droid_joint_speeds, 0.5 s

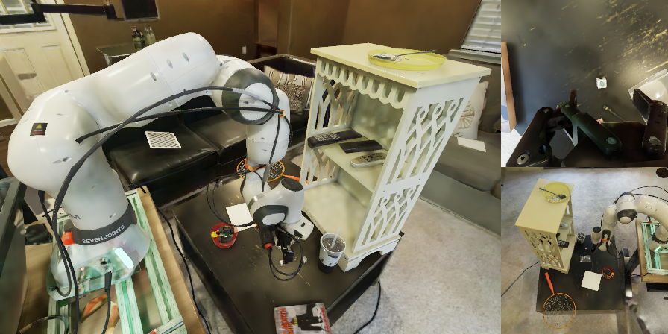R joints -6 69 -1 -111 8 180 9, 478 -69 82, -2 0 -100, 38 92 -1, 74. Camera 82 -498 900, 42 70 -58, 85 -52 -1

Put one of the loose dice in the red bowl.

[-0.01, 0.00, 0.00, 0.00, -0.07, 0.00, 0.05, 0.13]
